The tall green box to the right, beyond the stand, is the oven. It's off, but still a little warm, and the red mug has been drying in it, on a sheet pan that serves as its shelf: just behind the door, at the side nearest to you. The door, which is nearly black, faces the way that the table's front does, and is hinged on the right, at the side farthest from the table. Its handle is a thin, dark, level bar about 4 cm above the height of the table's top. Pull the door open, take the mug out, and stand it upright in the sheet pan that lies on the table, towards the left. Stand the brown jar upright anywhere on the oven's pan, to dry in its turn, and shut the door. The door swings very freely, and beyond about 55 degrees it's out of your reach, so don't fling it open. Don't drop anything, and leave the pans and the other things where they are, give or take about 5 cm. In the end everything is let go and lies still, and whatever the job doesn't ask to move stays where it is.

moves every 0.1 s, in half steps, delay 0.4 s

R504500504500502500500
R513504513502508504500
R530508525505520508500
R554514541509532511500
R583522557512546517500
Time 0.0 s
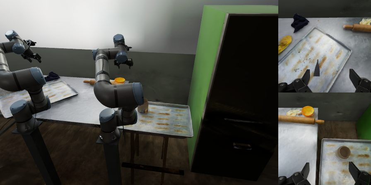C531 R472637575507589545599500486088 L271634606507587548599500486088

R615528568516558521500
R649538573520570524500
R685546570526580526500
R722556558531588529500
R756566537535596529500
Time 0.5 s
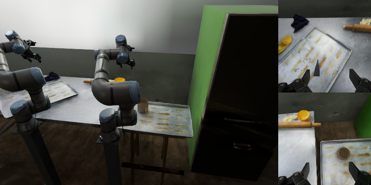C531 R476638578508588547597503477088 L271634606507587548599500486088

R707554520528574524500
R729560495530578523500
R750568465534582523500
R704554466528566518500
R733564435532574517500
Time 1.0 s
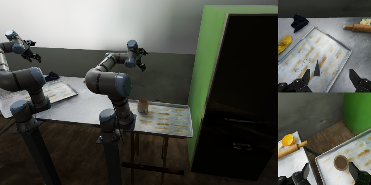C531 R505645589517583553576523440088 L271634606507587548599500486088

R752574399536578517500
R703560409529564513500
R722570374533570513500
R728576337537576513500
R680562361529560509500
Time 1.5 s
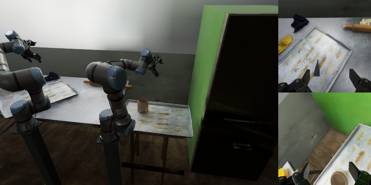C531 R539654586531577557545541421088 L271634606507587548599500486088

R687570326533566509500
R681574299535568507500
R640560335529554505500
R637564309530556503500
R624566294532556501500
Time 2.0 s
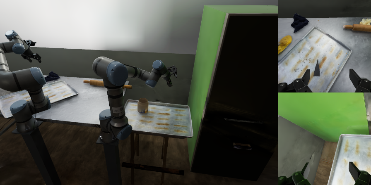C531 R573665567546569555511557419088 L271634606507587548599500486088

R616568275532558501500
R586552320526546500500
R571550325524542500500
R554544343522538500500
R544538360518532498500
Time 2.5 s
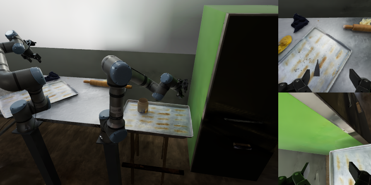C531 R595674540561562549486570430088 L271634606507587548599500486088

R532530387514526499500
R519520424510518499500
R510512455506510499500
R506506477504506500500
R503504488
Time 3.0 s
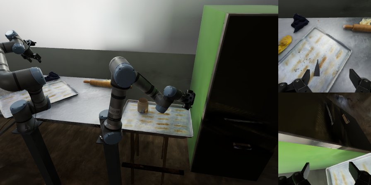C531 R606681515571557543473577443088 L271634606507587548599500486088

R501502494
hold
hold
hold
hold
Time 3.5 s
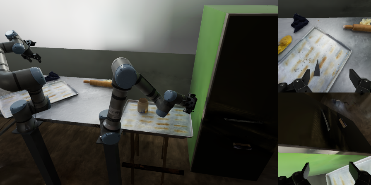C531 R608684506574554540469580448088 L271634606507587548599500486088

hold
R510500503
R537504509
R580510519504502496500
R631520526505502493500
R678534534507504491500
R715554541511504489500
R739580543511506487500
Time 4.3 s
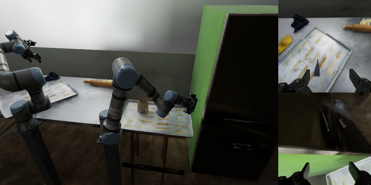C531 R610684506574554539469580449088 L271634606507587548599500486088

R690570533509504489500
R694590531511504489500
R691610527511504489500
R697636524513504487500
R691654521513506487500
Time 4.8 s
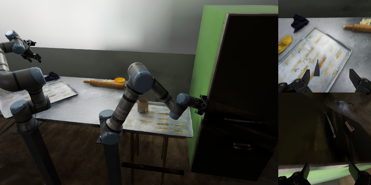C531 R636690511577549540471583453088 L271634606507587548599500486088

R672662515511506487500
R643656509511504489500
R611638504509504491500
R576606501507502493500
R546570502504502496500
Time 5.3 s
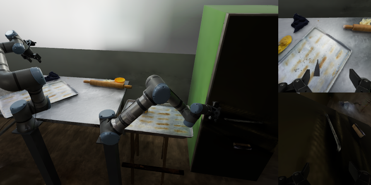C531 R663705515580543541475587458088 L271634606507587548599500486088

R526540500
R512520501
R506508499
R504502500
hold
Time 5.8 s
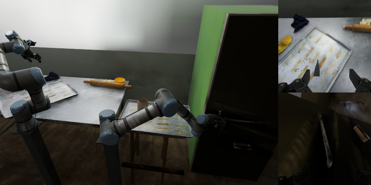C531 R682727516583537541479590463088 L271634606507587548599500486088

hold
hold
hold
hold
hold
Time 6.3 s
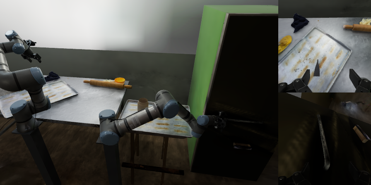C531 R683728516584536541479590463088 L271634606507587548599500486088

R509506505500500500460
R519510510500500500460
R528514516500500500460
R534518519
R538518523500498500461
R538520523500498500476
R540520524500500500491
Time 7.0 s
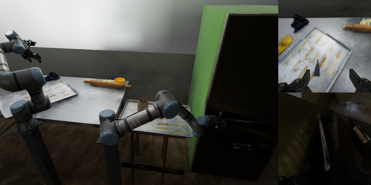C531 R684729516584536541479590463083 L271634606507587548599500486088

R532516521500500500493
R524518516
R513522511
R507518507500500500485
R503514506500500500485
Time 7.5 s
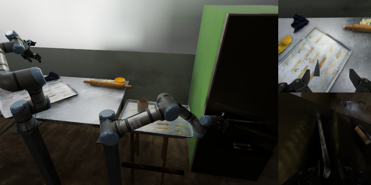C531 R689731519584536541479590463044 L271634606507587548599500486088

R500508504500500500485
R500504504
R500506502500500500492
R494508501
R494508503
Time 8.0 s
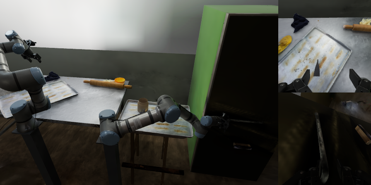C531 R692734520584536541479590463037 L271634606507587548599500486088

R494508503
R494508503
R496508502
R496508504
R496506504
R495508492500498504500
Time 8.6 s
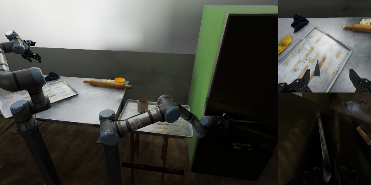C531 R692733520584535541480591463026 L271634606507587548599500486088

R494508480
R493508468
R492506457502496504500
R494506452
R494506450
R494506450
R494506452502498504500
R494506452
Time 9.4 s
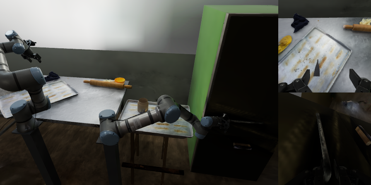C531 R691733518584536542480591463026 L271634606507587548599500486088

R494506452
R496506452502496504500
R496506452
R498506450
R498506450
